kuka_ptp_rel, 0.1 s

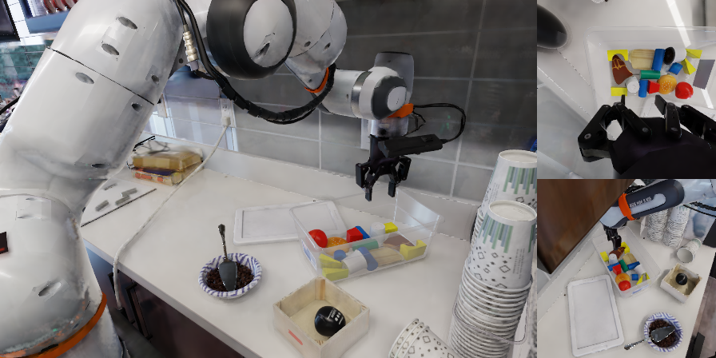R joints -15 39 8 -85 -5 123 -63, 707 -77 146, -1 1 -100, -85 53 1, 61. Camera -28 -399 556, 65 64 -41, 67 -74 -7

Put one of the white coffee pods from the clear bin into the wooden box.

PTP_REL {A1 0.20, A2 1.88, A3 -0.13, A4 0.49, A5 -0.22, A6 1.29, A7 0.16}
GRIP(61.9)
